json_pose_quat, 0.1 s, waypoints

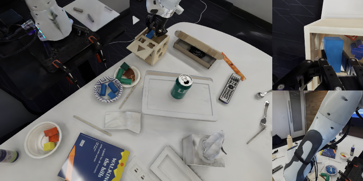R 317 363 133, -29 -5 -96, 96 2 -29, 30. Camera 693 -178 728, -30 34 -89, 74 68 1
{"arm": {"position": [0.317, 0.363, 0.133], "rotation": [0.086, -0.688, -0.710, 0.119], "gripper": 0.030}}

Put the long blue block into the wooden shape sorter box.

{"arm": {"position": [0.320, 0.373, 0.106], "rotation": [0.098, -0.684, -0.716, 0.103], "gripper": 0.000}}
